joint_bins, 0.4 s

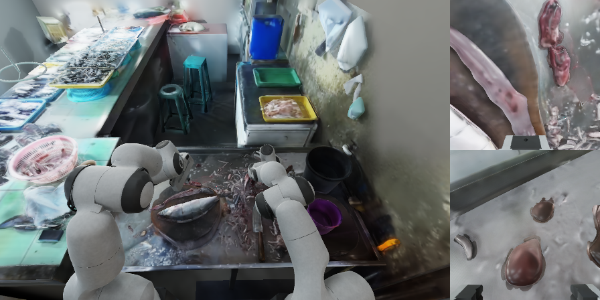R joints 24 69 -26 -75 11 160 83, 790 -283 67, 39 -23 -89, -51 -86 0, 65. L joints -8 21 -1 -124 -30 143 -15, 550 211 190, -2 -30 -95, 97 -24 5, 0. Camera -86 -12 1129, 68 2 -73, 4 -100 1

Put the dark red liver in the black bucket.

128 128 128 128 128 128 128 222 130 144 127 157 149 106 165 0
